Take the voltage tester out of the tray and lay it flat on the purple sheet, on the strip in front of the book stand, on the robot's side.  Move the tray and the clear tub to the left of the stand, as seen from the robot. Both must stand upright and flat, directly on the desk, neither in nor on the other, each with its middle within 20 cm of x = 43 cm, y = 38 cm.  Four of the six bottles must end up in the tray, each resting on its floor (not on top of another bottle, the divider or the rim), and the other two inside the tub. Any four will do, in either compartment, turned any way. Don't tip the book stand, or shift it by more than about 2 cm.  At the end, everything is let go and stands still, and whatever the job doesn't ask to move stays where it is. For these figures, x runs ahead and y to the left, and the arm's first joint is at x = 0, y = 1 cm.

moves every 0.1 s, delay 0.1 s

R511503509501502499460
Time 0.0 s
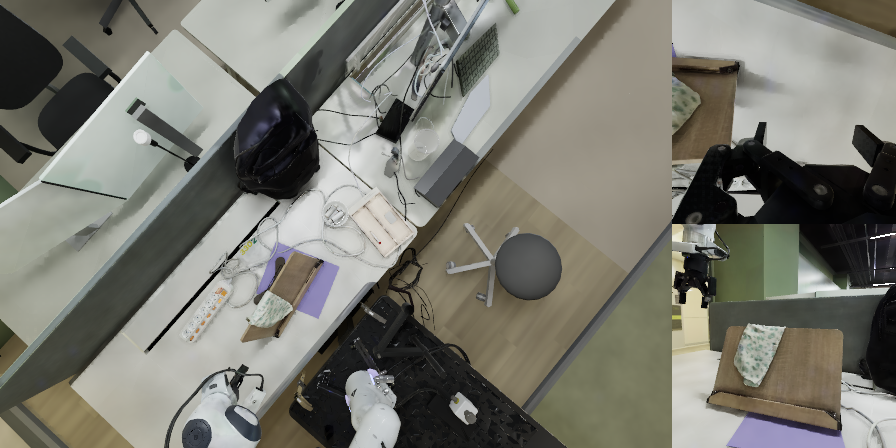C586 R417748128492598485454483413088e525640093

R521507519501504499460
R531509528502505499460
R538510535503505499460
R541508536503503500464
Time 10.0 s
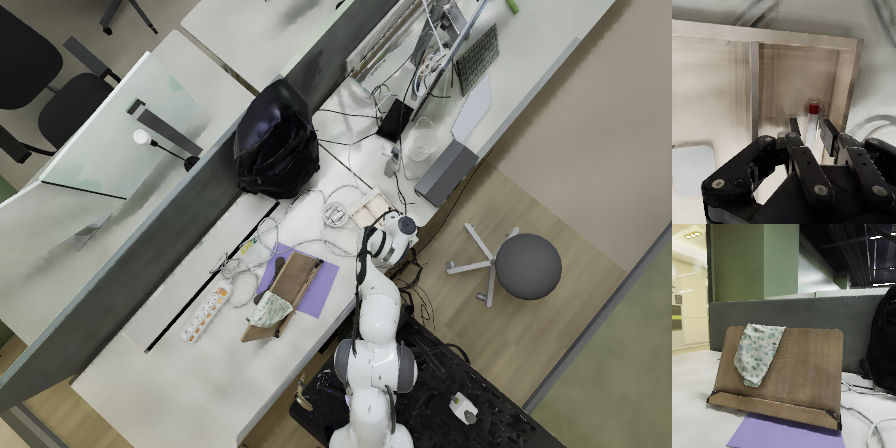C586 R551822254486598487426481436030e529690169

hold
hold
hold
R500501499500500500470
R500501499500500500470
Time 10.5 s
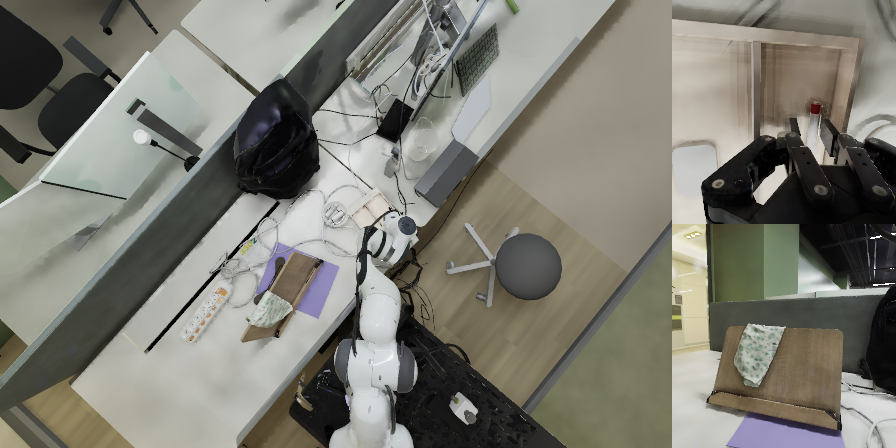C586 R551822254487598488426482436028e529690169

R500501499500500500473
R499500499500500500483
R501501498500500500492
R501501498500500500493
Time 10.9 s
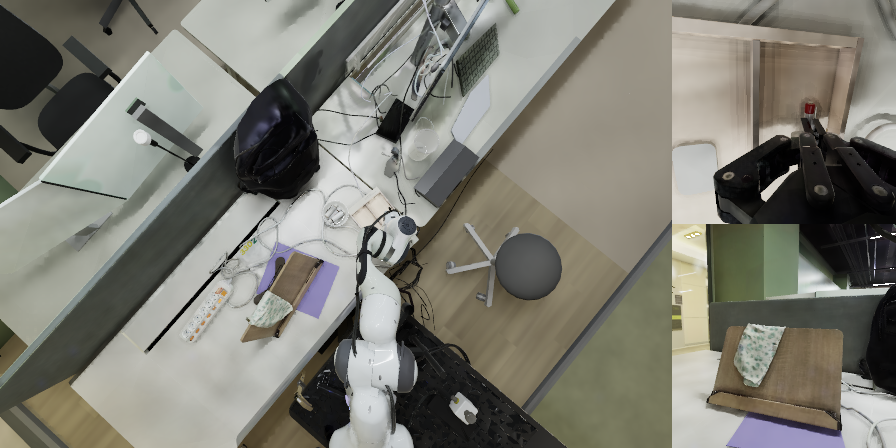C586 R551822254486598488426482436007e529689169

R501501498500500500493
R501501498
R501501498
R501501498
R501501498
R501501498
R501501498
R501501498
R500501498
R501501498
R501501498
R500501498
R501501498
R501501498
R501501498
R501501498
R501501498
R501501498
R501487498
R501472498
R496462493500502499493
R490452487499504499493
R479459476499510498493
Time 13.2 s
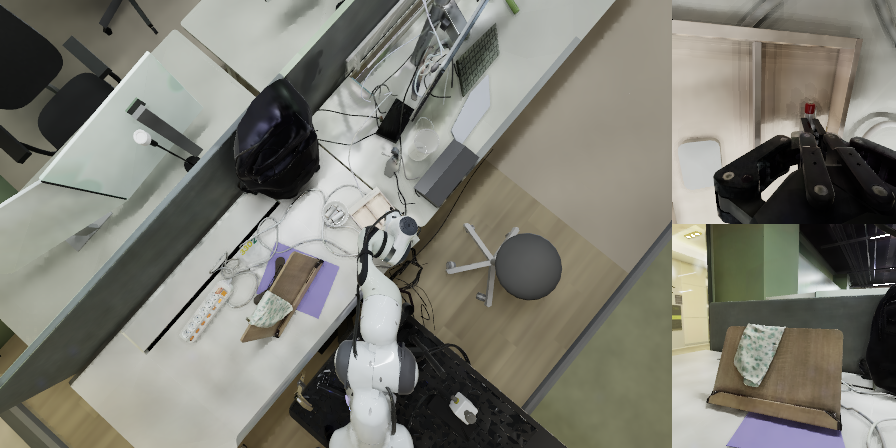C586 R552821255486598489425482436007e529689168

R470470466498515497493
R464482459499518496493
R461489457499519496493
R460489456499519497493
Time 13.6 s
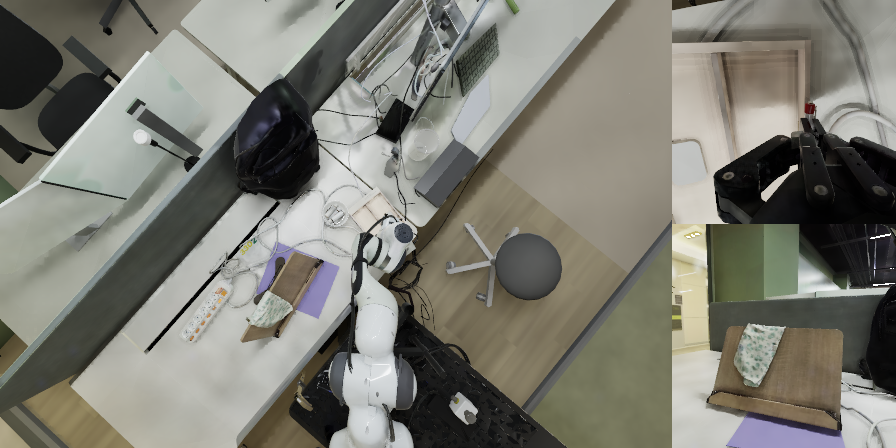C586 R545815248487599490418484445007e524679163

R461486458499519497493
R462483460500522497493
R463482461500524496493
R463482461500524497493
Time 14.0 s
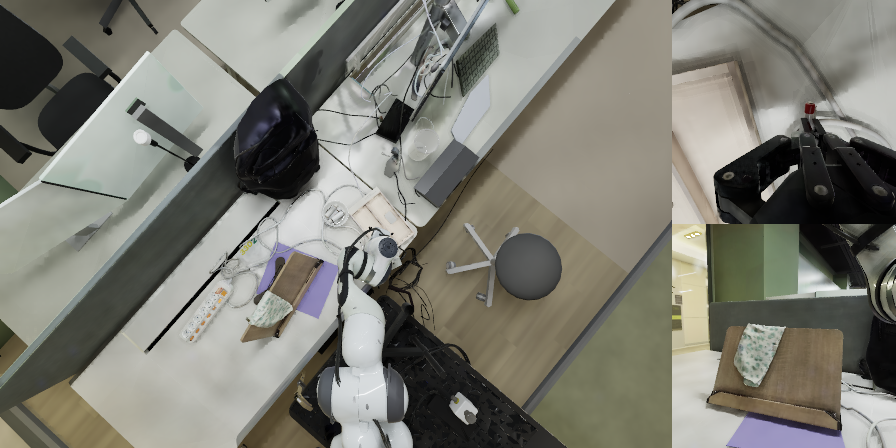C586 R534816238489599492409487461007e517673158

R462482460500524497493
R462483460501522497493
R462483461501520498493
R462483461501519498493
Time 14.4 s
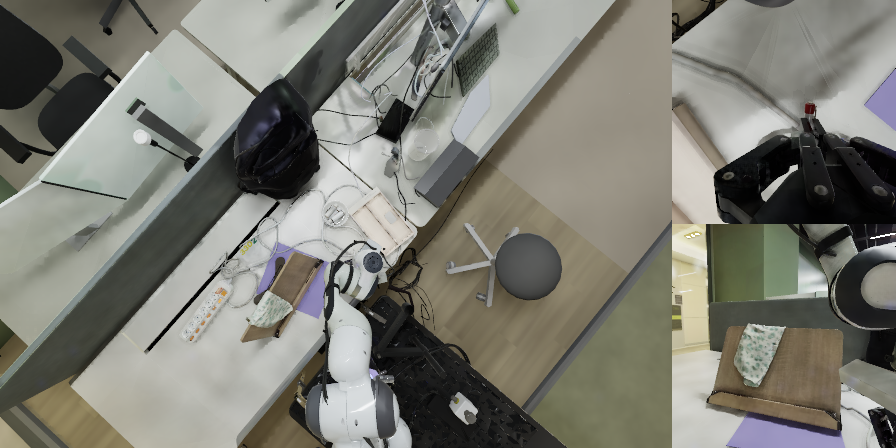C586 R525816229491599495403490478007e512668152

R462483461500518499493
R463484462500517499493
R462484462500516499493
R462485463501516499493
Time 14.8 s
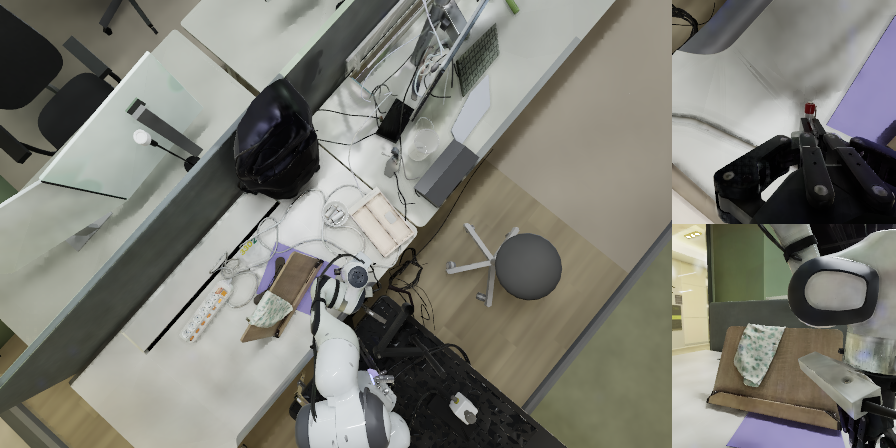C586 R514816218494600496400494495007e506663145

R462485463501516499493
R462485463501517499493
R462486463500518500493
R462486463500519500493
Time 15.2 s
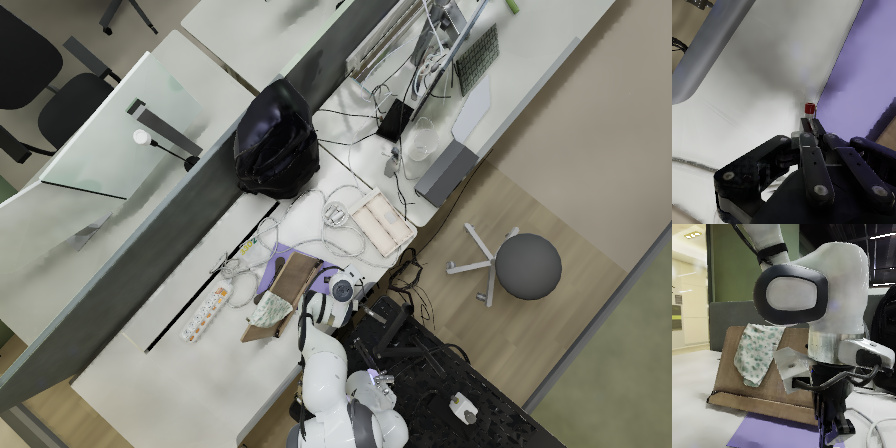C586 R503815208497600498400497509007e501660139

R462486463500519500493
R463487464501519499493
R462487464501520499493
R463492465501520499493
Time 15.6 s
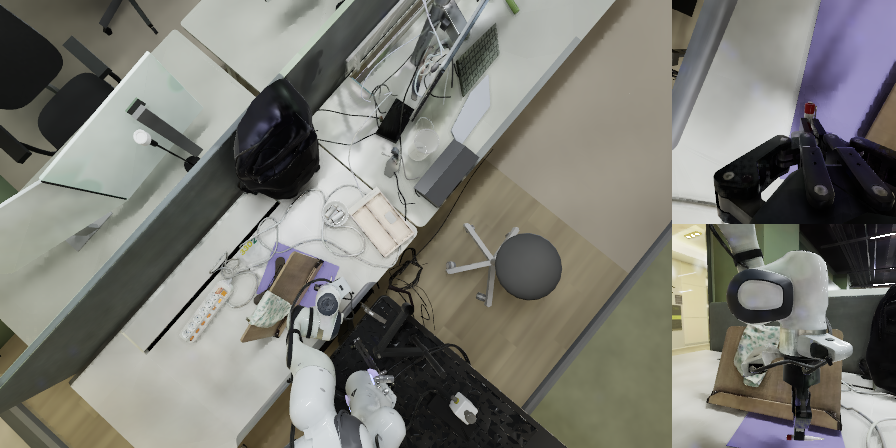C586 R493815198499600499403499525007e497658132

R466495468500519500493
R474496475500515500493
R483502484500511501493
R490506492500507501493
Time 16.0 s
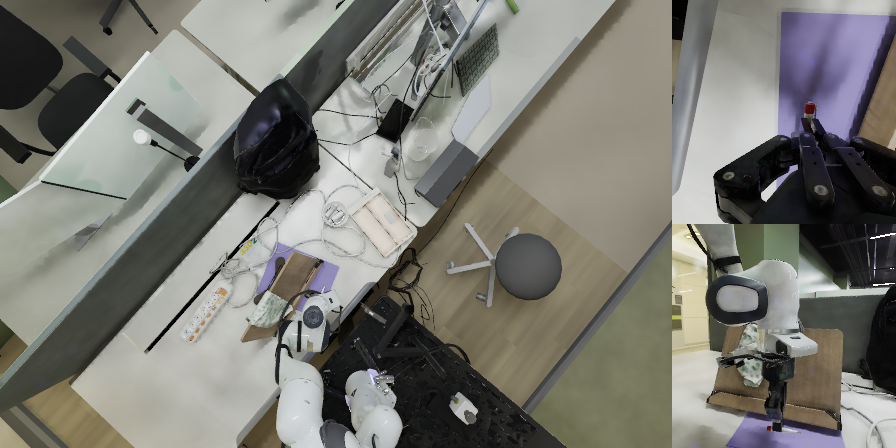C586 R485816189501600500408501538007e492657127

R493510496499505501493
R494512498499503501493
R493511500
R492506503
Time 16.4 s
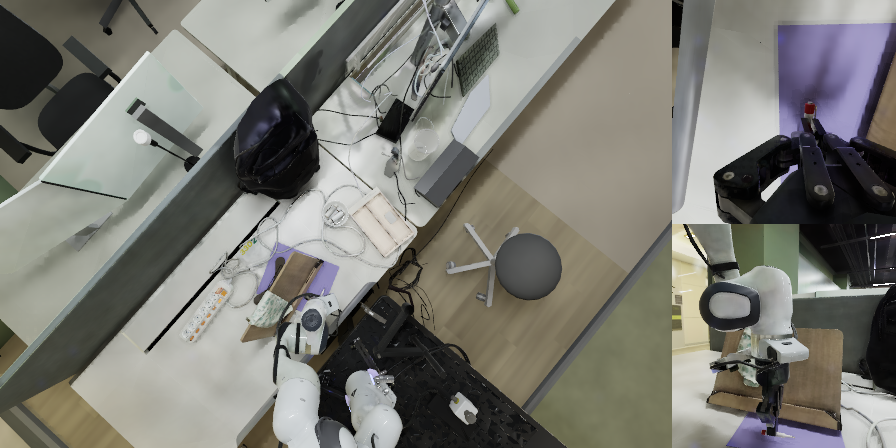C586 R484819186502600500409502542007e490658127

R491505504
R491505505
R491506505
R491507505
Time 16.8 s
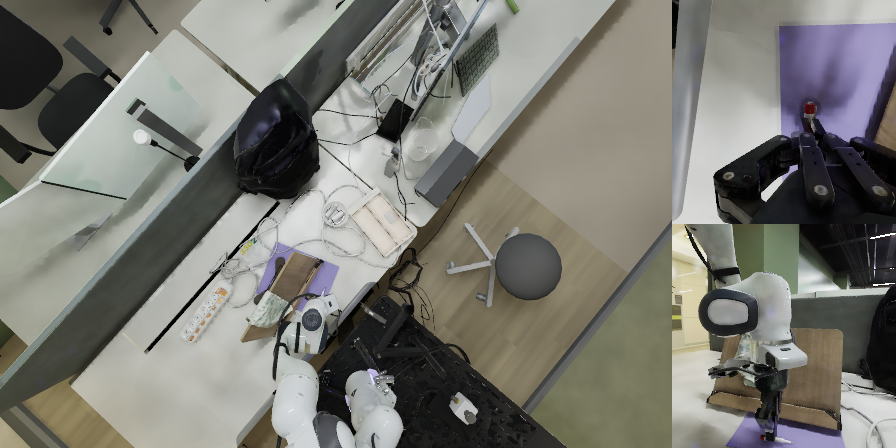C586 R484822186502600500409502542007e489660129

R491505505
R491503505
R491503505
R491503505
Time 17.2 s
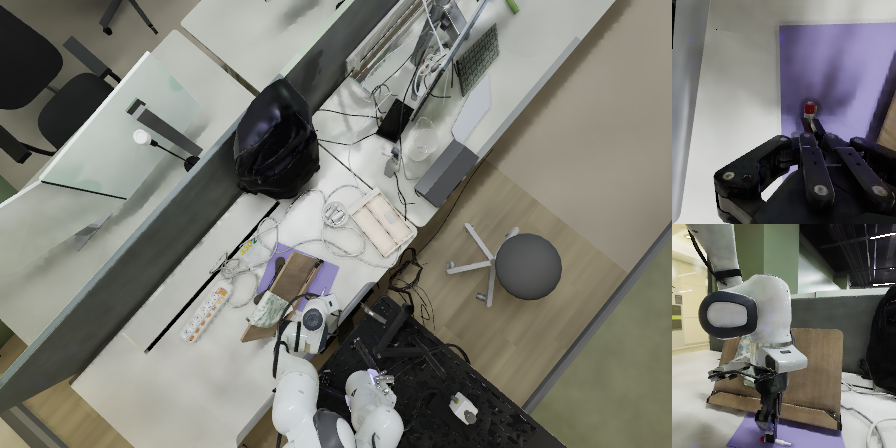C586 R485823186502600500409501542007e489661130

R491503505
R491503505
R491503505
R491503505
R491503505
R491503505
R491503505
R491503505
R491503505
R491503505
R491502505499501502515
R491501505499501502515
R491499505499501502515
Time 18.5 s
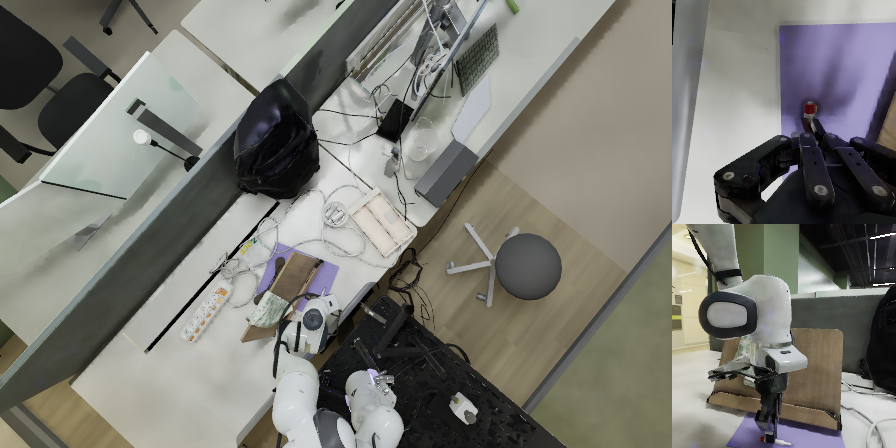C586 R485823186502600500409501542011e489661130

R491496505500501502506
R491482506
R491470506
R497462515
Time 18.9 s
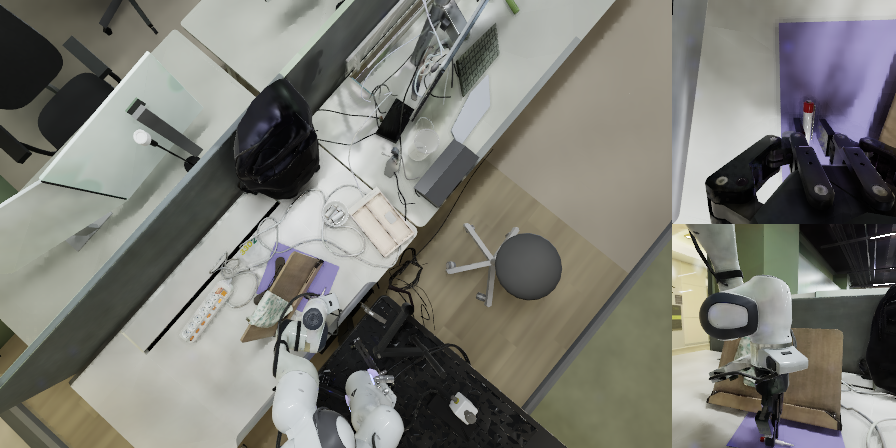C586 R485823187502600501409501542022e489661130

R501458519498503503500
R507462524498505504500
R511467528497506505500
R511473533498506505500
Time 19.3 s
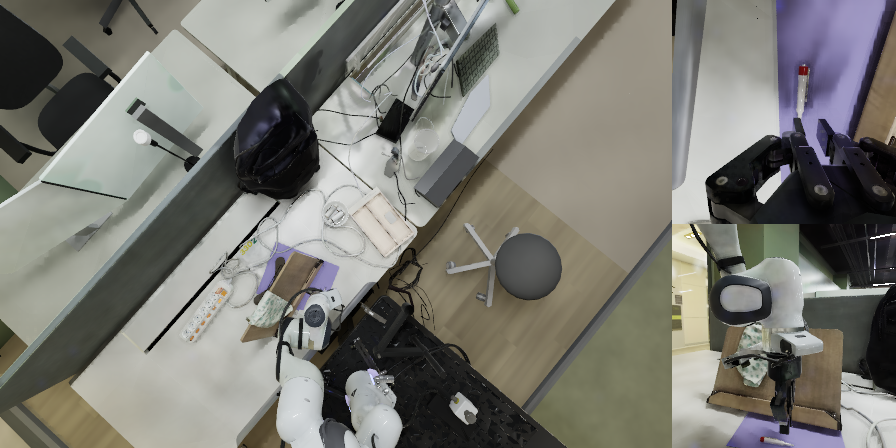C586 R488814195502600504410500543022e492657127

R510476537498506505500
R509478540498506505500
R508479543497505505500
R508481545497504504500
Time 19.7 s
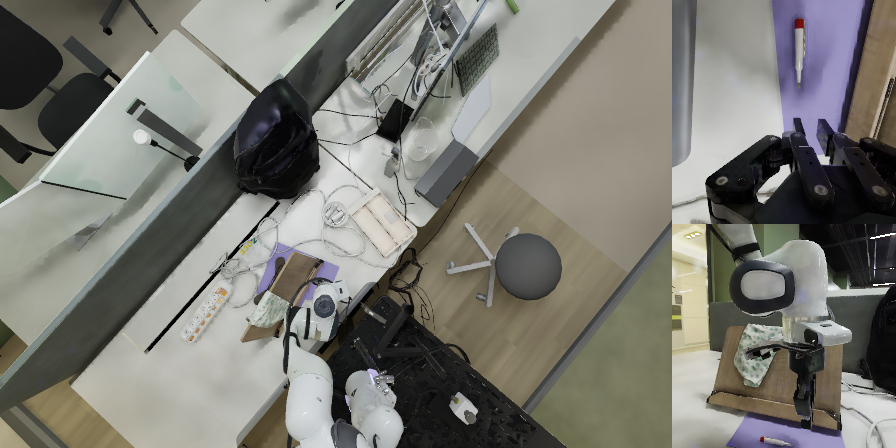C586 R493809206499600505413497549022e496656129

R508482546497503504500
R508484547498502503500
R508486548498502502500
R508486548497502502500
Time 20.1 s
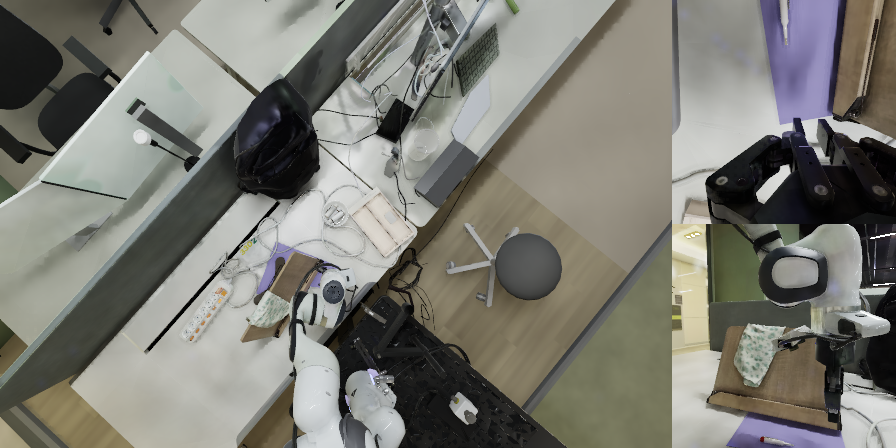C586 R497804219496600506415493553022e499657133

R508486549497501502500
R508486550497501502500
R508485550497501501500
R508485550497501501500
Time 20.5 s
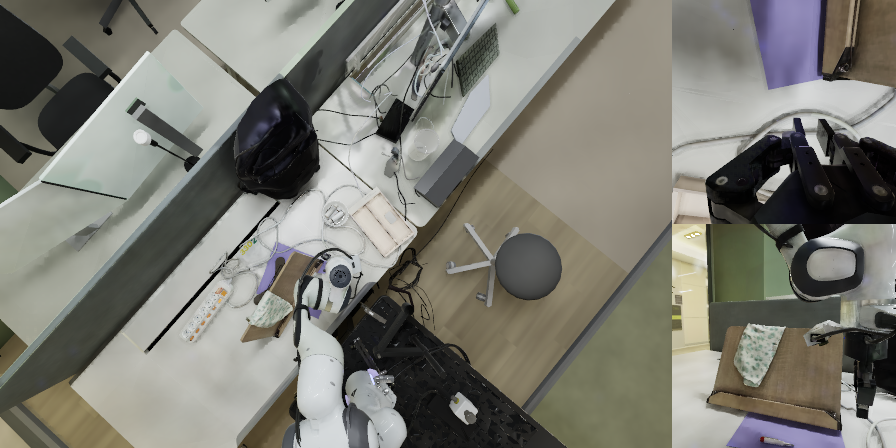C586 R501801232494600507417491555022e499661139

R507485550498501501500
R507485550
R507486550497501501500
R507485550497501501500
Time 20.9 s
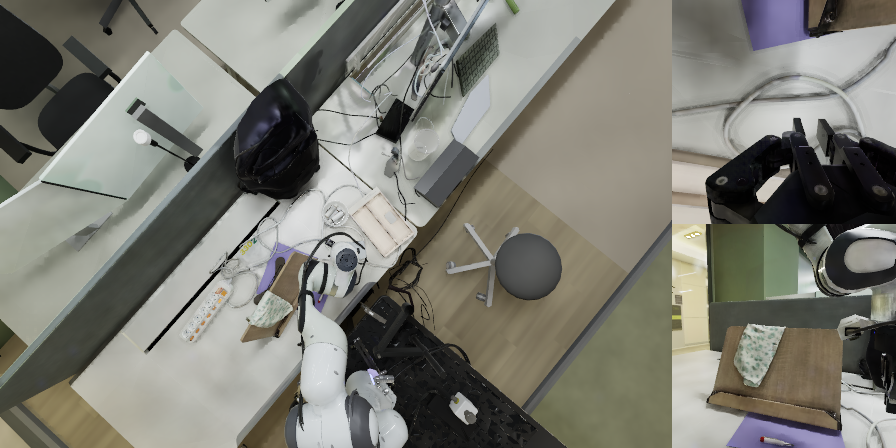C586 R505798246493599508418490557022e500665145

R507485551497501501500
R507485551497502501500
R506485551497502501500
R502488538497502500500
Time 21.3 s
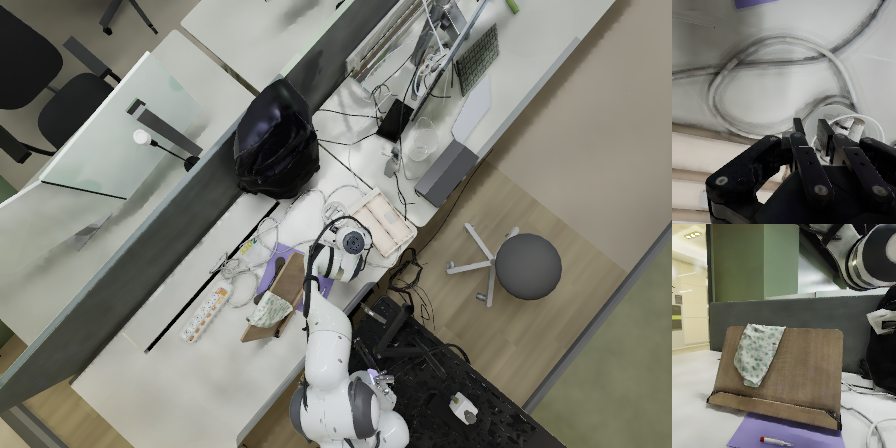C586 R509795259492599509419488558022e502671151

R500489535497502500500
R498489532497503501500
R498488531497503501500
R497489524497503501500
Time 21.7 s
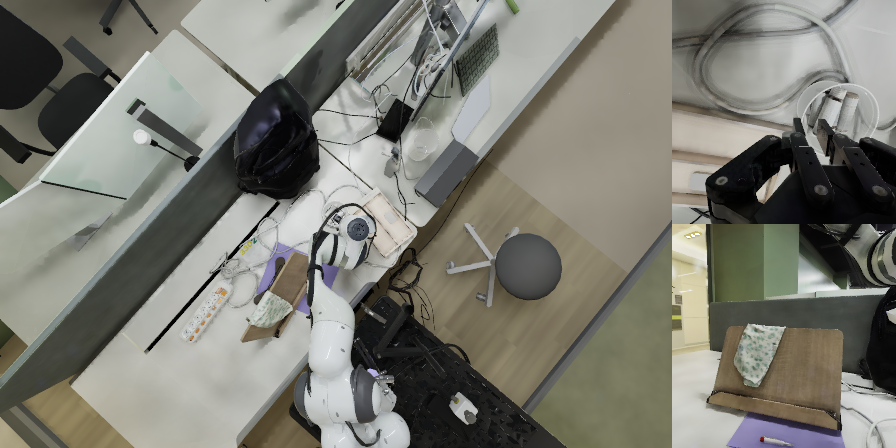C586 R512794269491599509420488558022e503677157

R497490521498503501500
R496490518498503501500
R494490516497503501500
R493489514497503502500
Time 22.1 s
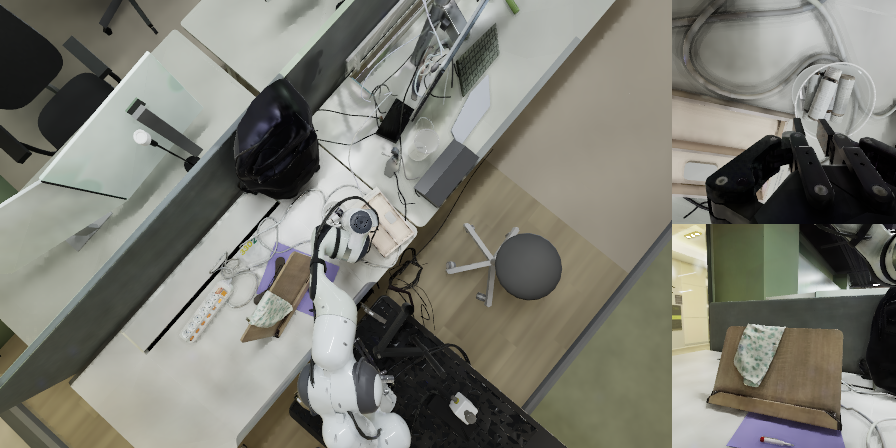C586 R513793275491599510421487560022e505680160

R493489513497503502500
R494489513498503502500
R494489512498503502500
R493490512497503502500
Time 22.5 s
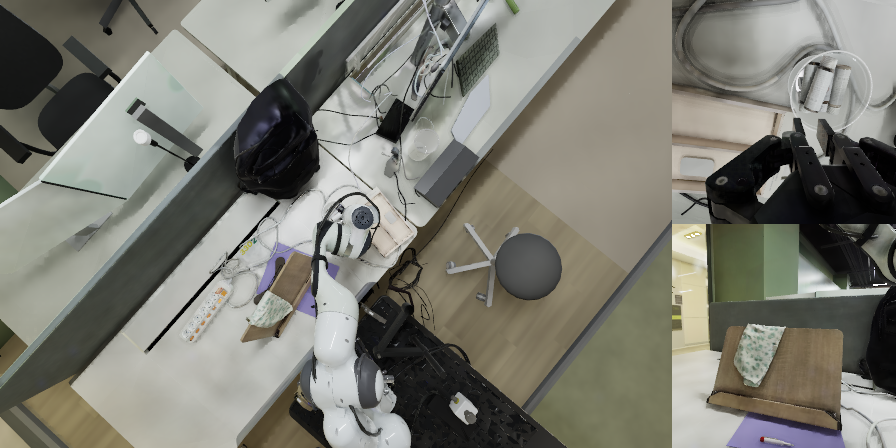C586 R514792279491599511422486561022e506683161

R492490508497503502500
R491491506497503502500
R490491503497502502500
R489491502497502502500
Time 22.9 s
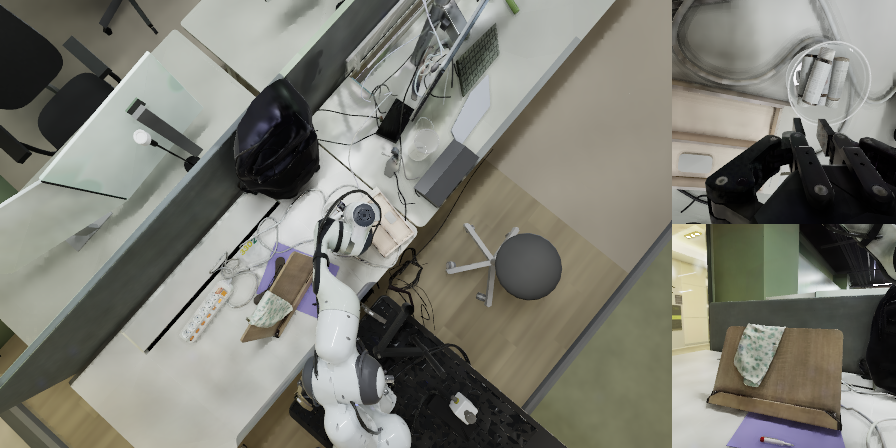C586 R515792281491599511423486562022e507684163

R489490501497502502500
R490490501497502502500
R492491501
R495494500
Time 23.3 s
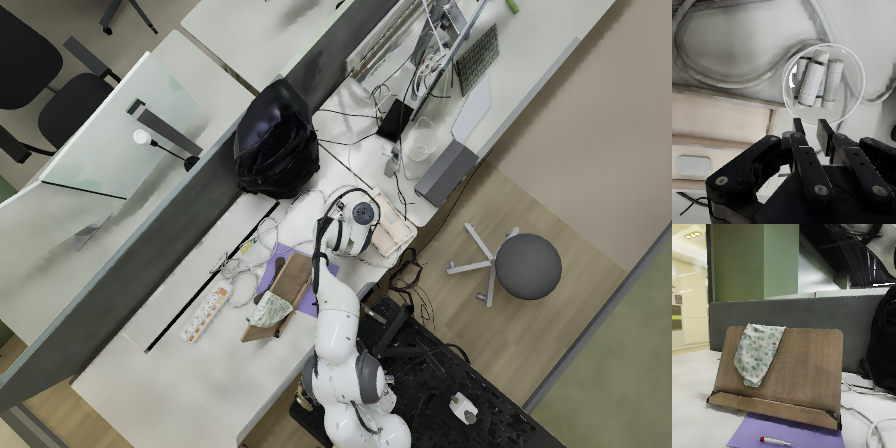C586 R513791281489599510424486563022e507685163

R499498500
hold
R501502499
R501502499
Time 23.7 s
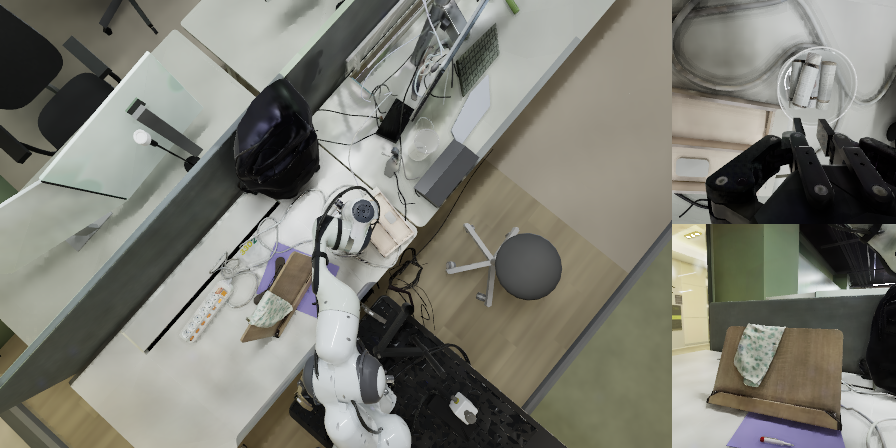C586 R512789281488599509424485564022e507685163

hold
hold
hold
hold
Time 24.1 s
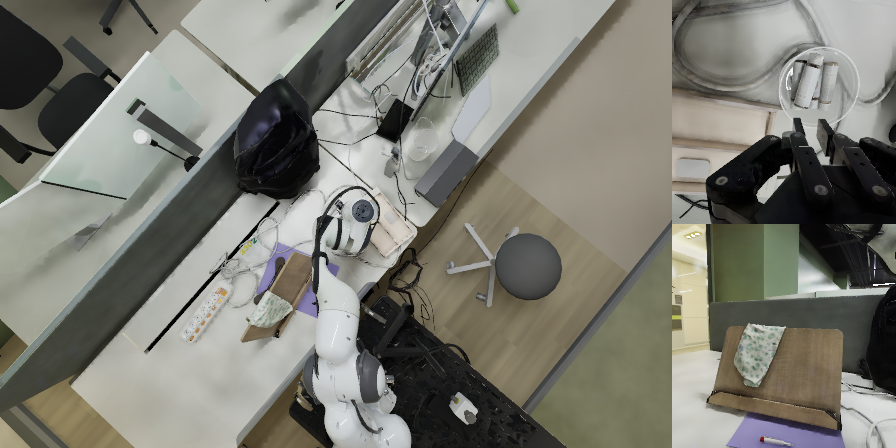C586 R512790281489599508424486564022e507685163

R500511492
R500523484500501499500
R501535479501502499500
R501540479
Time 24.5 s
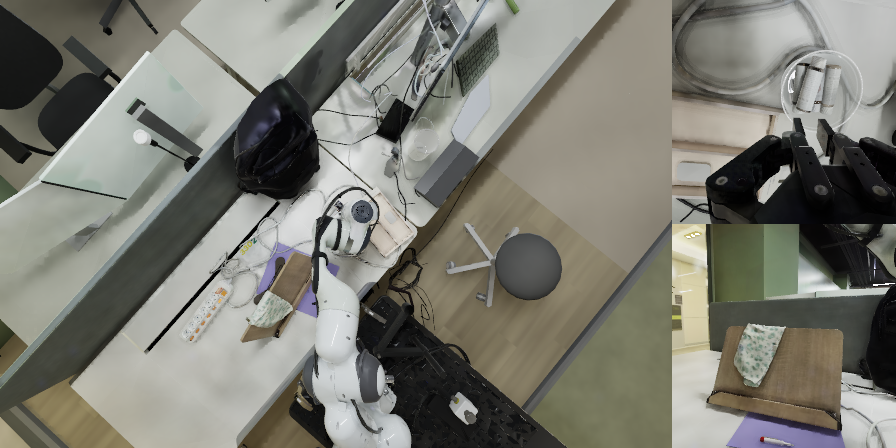C586 R512793279489599507424487564022e507685163

R500538480502502500500
R499531483
R500519489
R500514493
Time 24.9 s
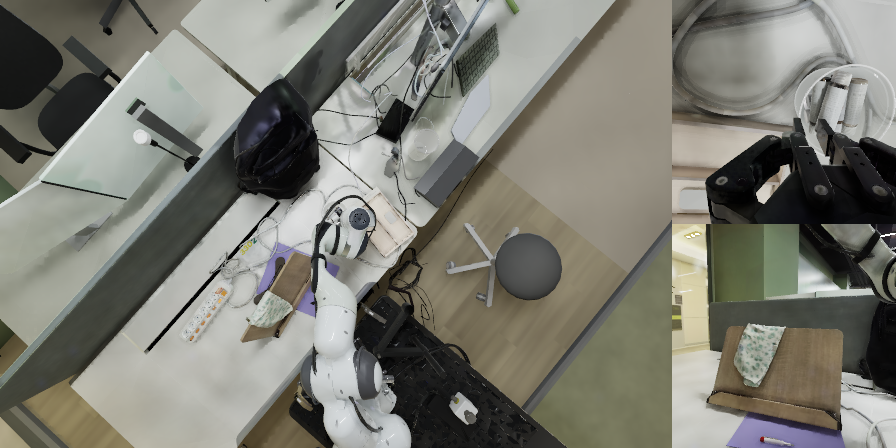C586 R512804274490599507426488566022e506687163

R500512496
R499512498
R500511498
R500511499
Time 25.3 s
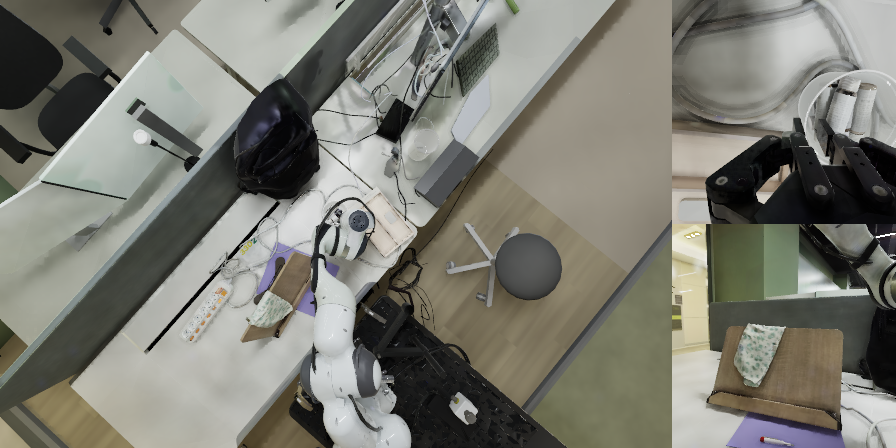C586 R512807273490599507426488566022e505688164

R500511500
R500511501
R500511501
R501510502
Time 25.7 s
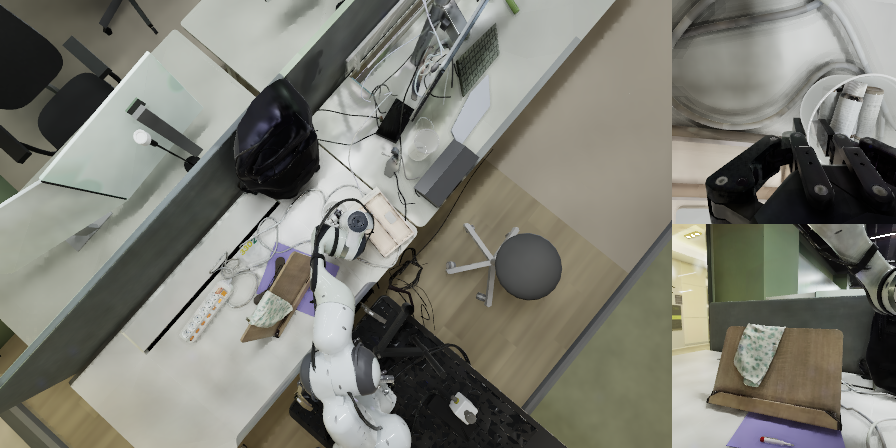C586 R511810273490599507426488566022e505689164

R501507503
R501504503
R501502504
R501501504503499501500
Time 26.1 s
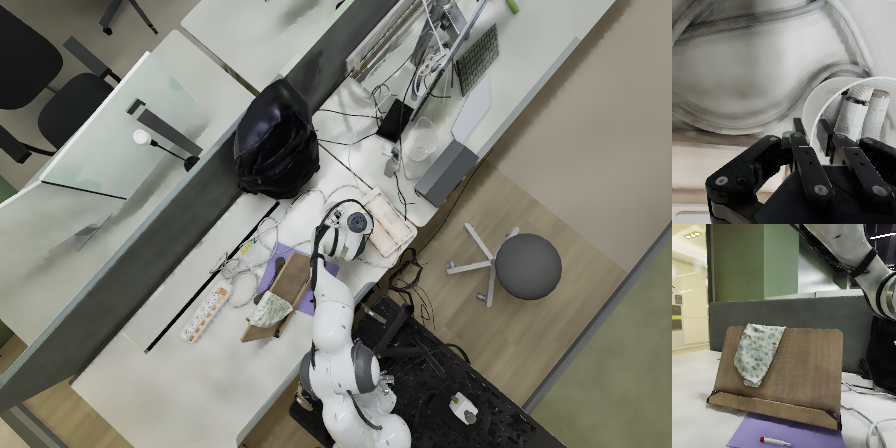C586 R511812273490599507426489567022e505690165

R501501504503499501500
R501501504503499501500
R501501502
R502501501
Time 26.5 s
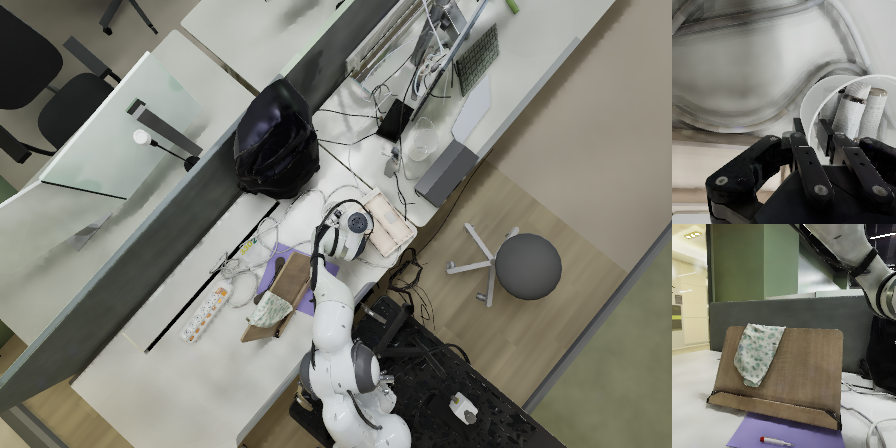C586 R511812273490599508426487566022e505690165

R502501499
R502500498
R501500498
R501499498
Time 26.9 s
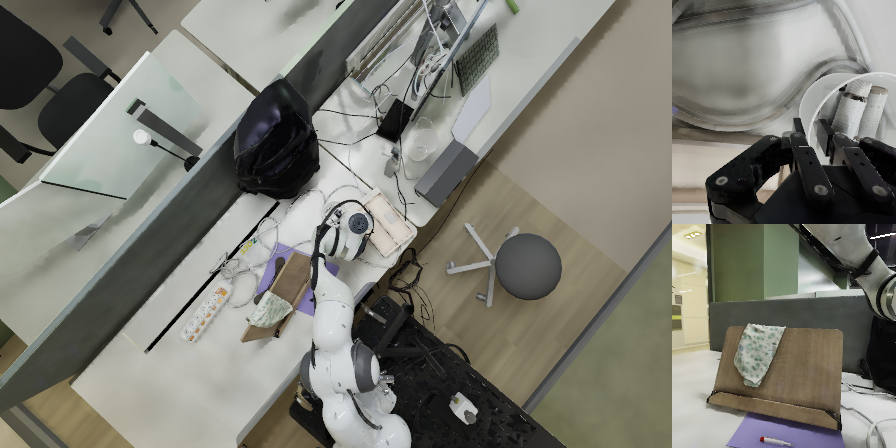C586 R511813274489599509426486565022e505690165

R501499498
R501499498
R500499498
R500498498
R500498499
R500498499
R500498499500500500478
R499498499500500500478
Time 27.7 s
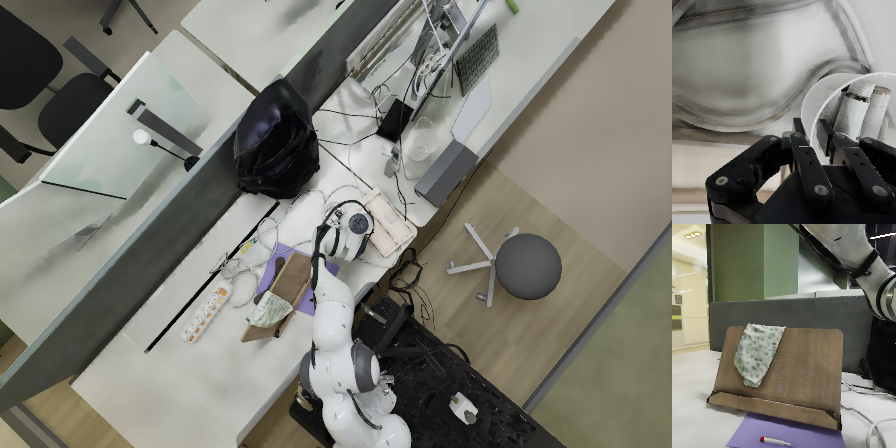C586 R512813274489599509426486566020e505690165

R499498499500500500481
R499498499500500500491
R500498499500500500495
R500498499500500500495
